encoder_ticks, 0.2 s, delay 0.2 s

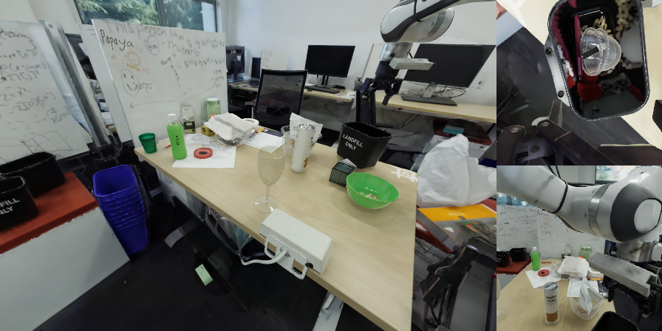R joints -40 47 4 -63 -3 111 -4, 609 -470 265, 1 -1 -100, 55 83 0, 89. Camera 327 451 451, 65 -54 -53, -63 -78 3
1591,2585,2094,1329,2018,3310,2000,89

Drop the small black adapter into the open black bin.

1591,2587,2094,1340,2018,3292,2000,89
